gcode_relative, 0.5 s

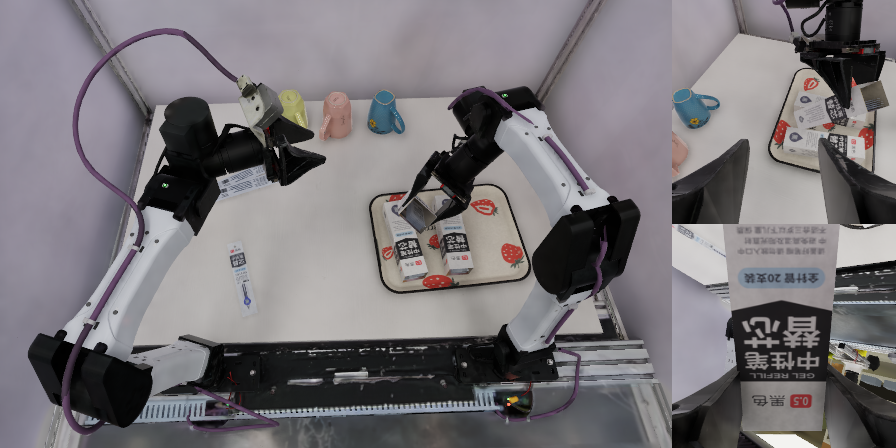R 258 -125 229, -19 53 -83, -62 -72 -32, 54. L 307 71 373, 35 -93 -8, -94 -35 -2, 50. Camera -115 39 907, 46 0 -89, -3 -100 -1

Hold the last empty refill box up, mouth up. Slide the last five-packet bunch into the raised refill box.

T1 G91 G1 X-1.3 Y-51.0 Z-16.2 A-6.7 B-8.8 C6.5 S43.7
T2 G91 G1 X0.2 Y-0.1 Z-0.3 A0.2 B0.2 C-0.4 S49.7
